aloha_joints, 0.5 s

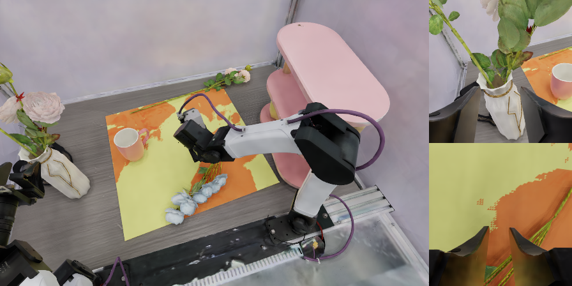R joints 48 94 55 -12 32 23, 311 -75 69, 74 4 -67, 17 -98 13, 27. L joints 39 20 25 4 47 5, 238 343 285, 99 -14 10, -11 -97 -20, 49. Camera -124 -3 736, 55 -15 -82, -28 -96 0
[0.686, 0.356, 0.445, 0.071, 0.816, 0.084, 0.57, 0.831, 1.641, 0.953, -0.214, 0.555, 0.404, 0.31]

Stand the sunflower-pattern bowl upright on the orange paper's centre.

[0.686, 0.356, 0.445, 0.071, 0.816, 0.084, 0.58, 0.862, 1.575, 1.017, -0.609, 0.754, 0.416, 0.30]
